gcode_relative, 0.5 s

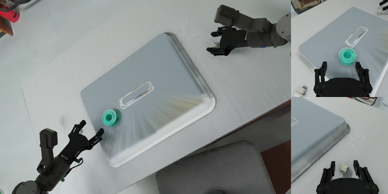R 492 -230 53, 48 72 -50, 83 -56 0, 45. L 347 221 114, 67 -53 -52, -62 -79 0, 72. Camera 98 -245 844, 34 31 -89, -24 -88 -40

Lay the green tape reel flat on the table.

T1 G91 G1 X-0.2 Y-0.1 Z-0.2 A0.0 B0.0 C0.0 S45.8
T2 G91 G1 X-2.6 Y-12.2 Z4.5 A-0.6 B-0.4 C-6.4 S72.0
